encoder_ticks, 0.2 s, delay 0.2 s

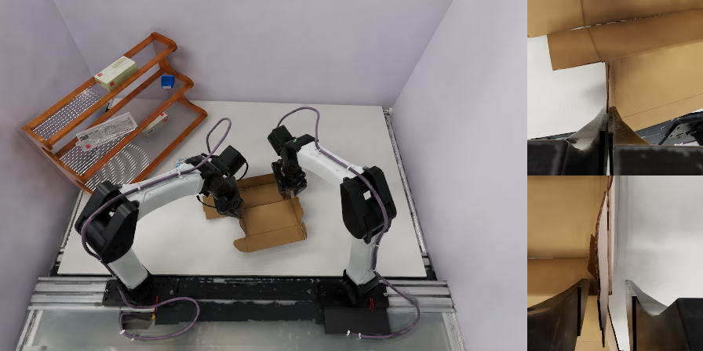R joints 31 110 82 -54 4 15, 306 -123 61, 16 2 -99, 26 -97 3, 36. L joints -41 96 67 -45 8 -58, 216 36 85, 11 -31 -94, 24 -91 33, 2. Camera -184 1 969, 52 -4 -85, 0 -100 5
2403,3294,2982,1433,2094,2222,36,1576,3135,2813,1537,2143,1388,2

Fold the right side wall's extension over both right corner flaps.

2396,3296,2965,1469,2087,2228,12,1576,3135,2813,1537,2143,1388,0
